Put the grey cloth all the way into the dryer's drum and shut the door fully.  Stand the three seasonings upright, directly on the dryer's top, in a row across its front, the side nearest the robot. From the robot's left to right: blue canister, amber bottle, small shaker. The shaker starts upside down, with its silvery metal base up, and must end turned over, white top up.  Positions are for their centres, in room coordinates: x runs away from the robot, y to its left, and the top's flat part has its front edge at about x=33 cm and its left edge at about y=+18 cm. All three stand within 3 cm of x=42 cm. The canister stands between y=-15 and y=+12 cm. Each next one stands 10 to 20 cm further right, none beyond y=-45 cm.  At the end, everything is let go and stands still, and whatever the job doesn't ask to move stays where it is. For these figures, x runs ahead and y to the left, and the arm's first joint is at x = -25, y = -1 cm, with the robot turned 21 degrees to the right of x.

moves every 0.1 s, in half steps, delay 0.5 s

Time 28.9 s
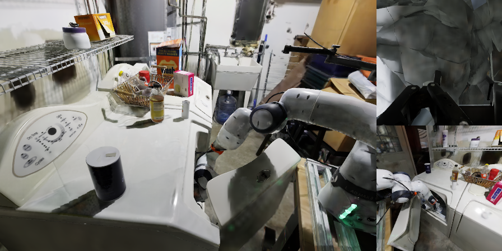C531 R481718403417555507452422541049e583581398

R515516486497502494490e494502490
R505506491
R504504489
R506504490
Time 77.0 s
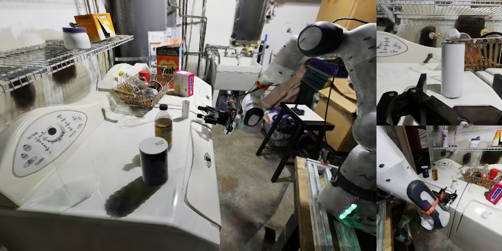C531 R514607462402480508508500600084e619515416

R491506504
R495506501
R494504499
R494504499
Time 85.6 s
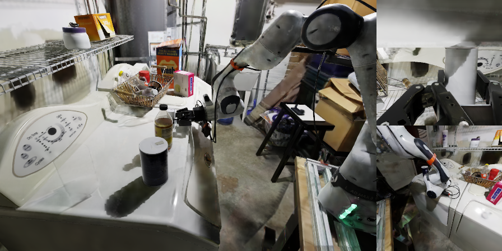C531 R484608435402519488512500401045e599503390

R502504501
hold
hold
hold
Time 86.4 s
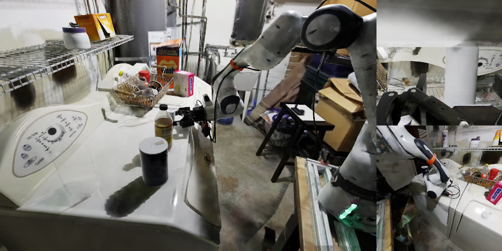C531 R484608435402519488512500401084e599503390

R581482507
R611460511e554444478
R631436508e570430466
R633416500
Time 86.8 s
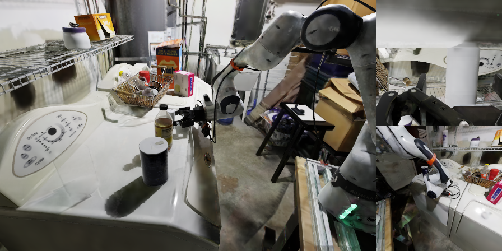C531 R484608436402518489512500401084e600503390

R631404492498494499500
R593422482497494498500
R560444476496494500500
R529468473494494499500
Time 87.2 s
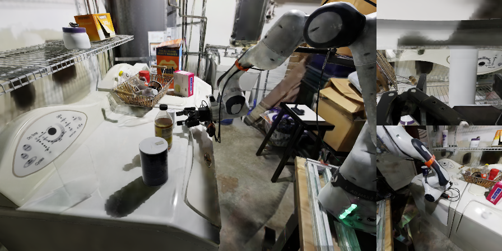C531 R495607440402518491509501400084e604499389

R511484472494492499500
R506492478495492497500
R504492481495494497500
R502490488497496498500
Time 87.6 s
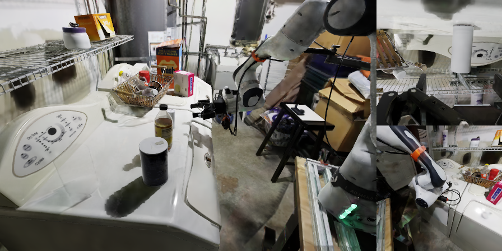C531 R510597442402518492509503400084e612492386

R502490492
R503492495
R503496499
hold
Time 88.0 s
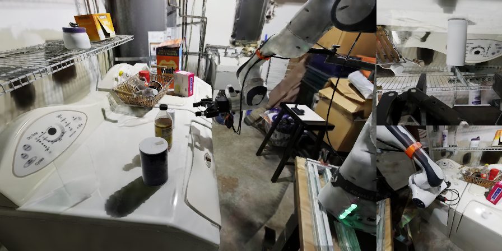C531 R511596440402518490510501401084e614490384

hold
R501504503
hold
hold
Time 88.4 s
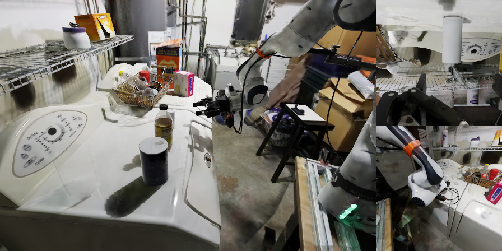C531 R511595438402518488512500401084e615490384

hold
hold
hold
hold
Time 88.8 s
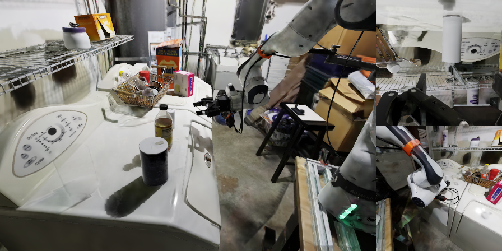C531 R511595438402518489512500401084e615489383

hold
hold
hold
hold
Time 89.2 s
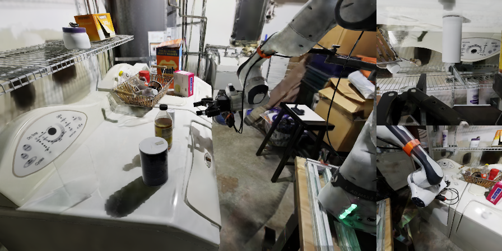C531 R511595438402518489512500401084e615489383

hold
hold
hold
hold
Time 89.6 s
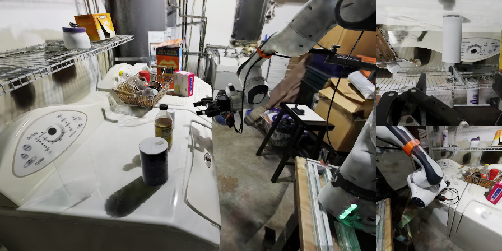C531 R511595438402518489512500401084e615489383

hold
hold
hold
hold
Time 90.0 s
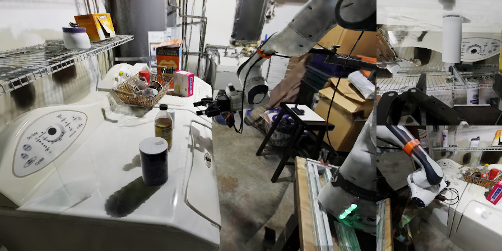C531 R511595438402518489512500401084e615489383

done
